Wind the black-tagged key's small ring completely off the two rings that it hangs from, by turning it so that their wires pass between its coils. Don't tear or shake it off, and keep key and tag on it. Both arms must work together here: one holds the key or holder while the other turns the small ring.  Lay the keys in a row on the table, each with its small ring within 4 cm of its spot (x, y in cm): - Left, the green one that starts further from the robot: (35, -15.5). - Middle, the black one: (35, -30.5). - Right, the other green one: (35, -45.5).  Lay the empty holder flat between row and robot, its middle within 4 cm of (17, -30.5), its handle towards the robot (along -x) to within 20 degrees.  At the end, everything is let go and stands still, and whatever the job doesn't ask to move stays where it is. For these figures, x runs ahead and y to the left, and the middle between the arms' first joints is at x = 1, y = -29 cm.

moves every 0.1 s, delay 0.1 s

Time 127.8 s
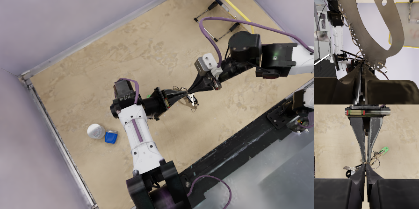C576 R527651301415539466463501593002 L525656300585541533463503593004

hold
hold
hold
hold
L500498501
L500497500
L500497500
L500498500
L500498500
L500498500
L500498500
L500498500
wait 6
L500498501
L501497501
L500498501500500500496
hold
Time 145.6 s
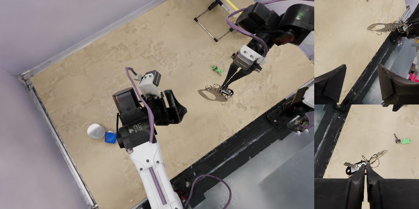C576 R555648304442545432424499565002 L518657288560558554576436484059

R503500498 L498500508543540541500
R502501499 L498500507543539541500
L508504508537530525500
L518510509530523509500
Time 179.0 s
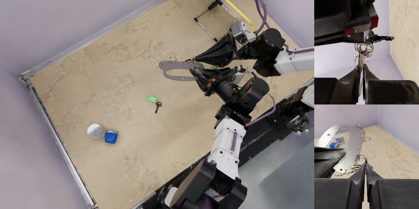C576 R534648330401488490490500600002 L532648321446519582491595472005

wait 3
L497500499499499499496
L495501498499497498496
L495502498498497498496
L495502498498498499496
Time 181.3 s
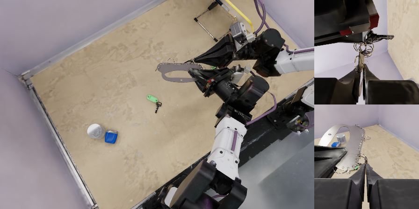C576 R534649329401488489489502599002 L530649320444521580493595470005

L493503497500502499496
L493503496
L494503496
L494503496
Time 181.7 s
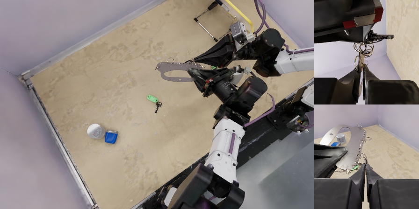C576 R534649329401488490489502599002 L530649320447523582495595470005

L494503496500498503496
L495503496499498503496
L495502496499498503496
L495502496498498503496
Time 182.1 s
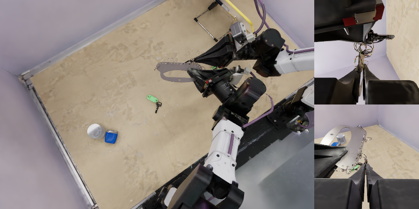C576 R534649329401488489489502599002 L530649320448522582495596471005

L495502497498498503496
L496502497499498502496
R500499502 L496502497499498502496
R500499502 L496502497499498502496
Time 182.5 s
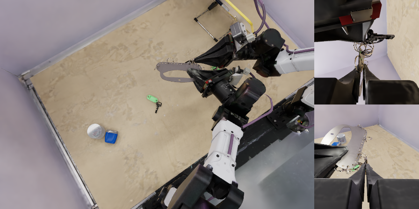C576 R534649329401488489489502599002 L529649320448522582494596471005

R500499502 L497502497
R500498502 L497501498
R500499502 L497501498
R500499502 L497501498
R500499502 L497501498
R500499502 L497501498
L497501498
R500499502 L498501498
R500499501 L498501498
L498501498
L498501498
R500496501503501501498 L499497499501501500496
R500493501505501501498 L501493500503504499496
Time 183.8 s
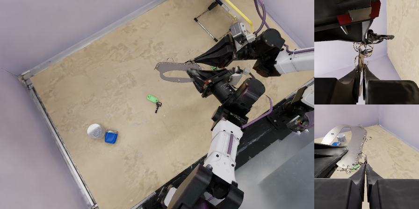C576 R534649329401488489489501599002 L529649320447521582494596471005

R500490501507502501498 L503490502505508499496
R501488501509502501498 L505486504507510498496
R501486502510503501498 L508485506508512497496
R501485503510503501498 L509484508508513497496
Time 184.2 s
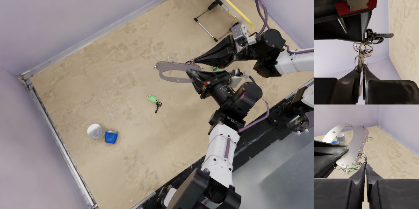C576 R534648328402488488488495599002 L529648319452519585492596474005

R498484504513505502498 L507483509511514498496
R496481505516506504498 L506482510514515499496
R495478505519507505498 L504479511517516500496
R495474506521508506498 L505475512519517501496
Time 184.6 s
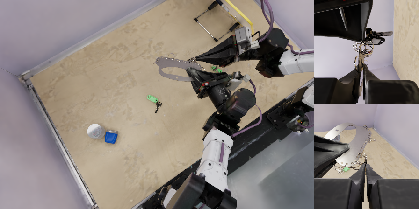C576 R535645328402487488490484598002 L529646320459515590490597480005

R495470506522509507498 L506472513521518502496
R495467506523509508498 L506469512522518502496
R495467505524509508498 L507469512523519503496
R495468505524509508498 L508471512522520504496
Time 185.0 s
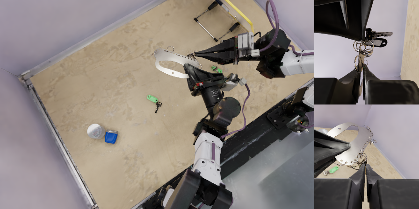C576 R533641330402484492498463593002 L526642322472500596485599496005

R495470505523509507498 L509472512522520505496
R495470505523509507498 L510472512522521506496
R497474502518507506498 L512475509519517504496
R498478500512504504498 L514479505514514502496
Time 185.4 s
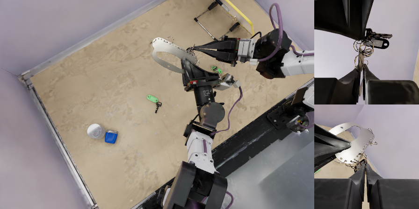C576 R532636332402481496507444583002 L524638325484485598481598512005

R499482498506502503498 L515483502511510501496
R499484496503500503498 L514484501509508500496
R498486496 L513486501508507500496
R498488496 L513488501507507500496
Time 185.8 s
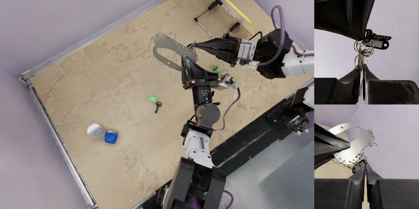C576 R532634333402479497510438578002 L525637325489480597481597518005

R498489496 L512489501507507500496
R499492497 L512491502505506500496
R499496498 L511494502503505501496
R499499498 L510497502501504501496
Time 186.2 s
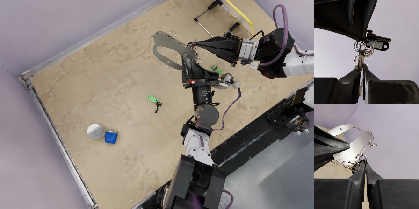C576 R532631332403478497512437577002 L525635325490475596482596523005

R498500498 L509498502500504501496
R499500498 L508499503500503501496
R499501498 L507499503500503501496
R499501498 L507499502500503501496
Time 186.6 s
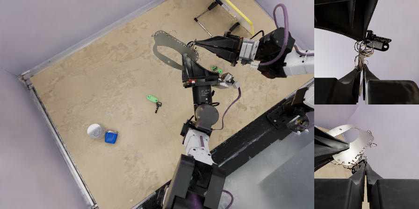C576 R532631333403477497513437577002 L525634325490474596482595524005

R499502497 L507500501499503501496
R499502497 L506500501
R499502497 L506500501
R499502497 L505500501
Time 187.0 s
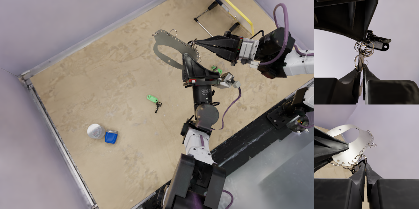C576 R532630333403477498513438577002 L525634326491474596482595524005

R499502496 L505500501
R499502496 L504500501
R499502497 L504500501
R499501497 L504500500
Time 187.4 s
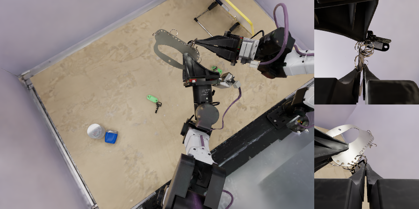C576 R532630333403477499514438577002 L525634326491474596482595524005

R499502497 L503501500
R499501496 L503501500
R499501497 L503501500
R499501497 L502501500
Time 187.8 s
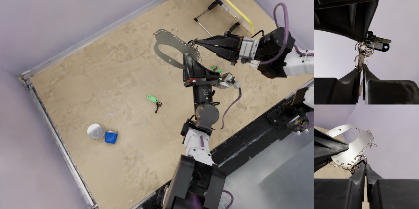C576 R532630333403477499514438578002 L526634326492475596482595524005

R499501497
R499501497
R499501497
R499501497
R499501497
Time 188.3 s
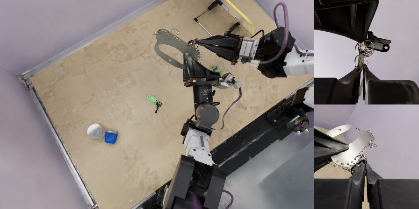C576 R532630333403477499513438578002 L526634326492475596482595524005

R499503498494498495498 L502502500495498503496
R498505499488497491498 L503502500489497506496
R498508500482496487498 L504502500484496508496
R500509500478496486498 L505502500481497510496
R500512500476497484498 L506506502478499511496
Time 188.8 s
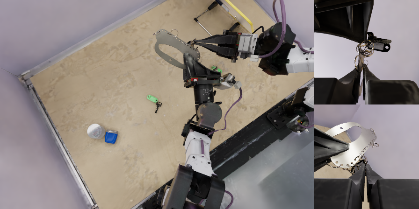C576 R531631333402482497508443582002 L526633325491480598479596517005

R500518501474498482498 L505512503476501513496
R500522502477500479498 L504517503476495514496
R501523502480501476498 L504520502477490514496
R503525502484502474498 L501521501478485515496
